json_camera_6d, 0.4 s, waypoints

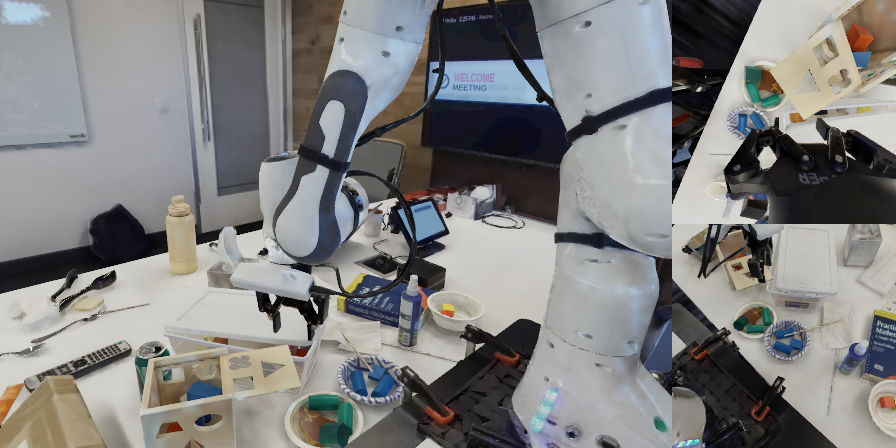R -80 207 784, 1 92 39, -94 -12 31, 67. Camera 632, 3 -94 -33
{"arm": {"position": [-0.080, 0.207, 0.784], "rotation": [-0.332, 0.370, -0.868, -0.943, -0.123, 0.309], "gripper": 0.067}}

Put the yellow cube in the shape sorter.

{"arm": {"position": [0.083, 0.174, 0.847], "rotation": [-0.257, 0.312, -0.914, -0.966, -0.113, 0.233], "gripper": 0.068}}
